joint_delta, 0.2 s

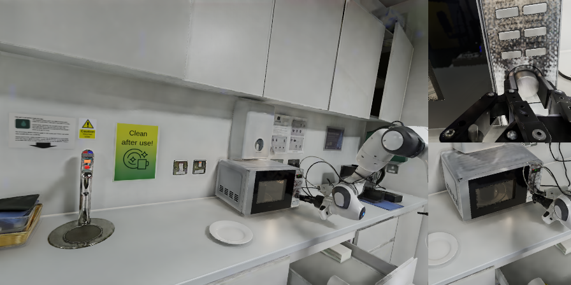R joints -8 17 -10 -133 154 123 25, 669 -138 86, 99 7 -11, 6 -99 -15, 30. Camera -116 964 474, 86 -51 -9, -50 -86 11

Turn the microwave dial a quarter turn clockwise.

R470499527498488493755470
